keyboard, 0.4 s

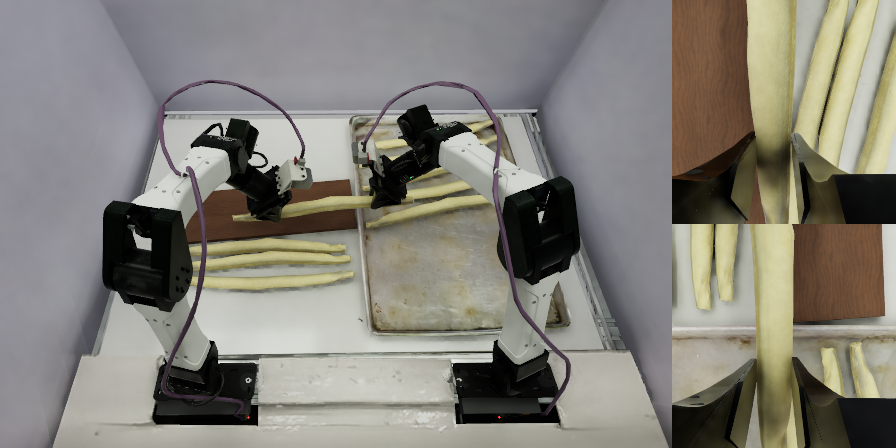R 90 738 492, -73 69 -4, -4 2 100, 28. L -131 752 465, 56 83 8, 20 -4 -98, 27. Camera 859, 1 87 50, 100 -1 0

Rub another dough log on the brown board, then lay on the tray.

R> d57 f2 w1 q1 l4 x7 L> d58 r2 s2 q1 x7
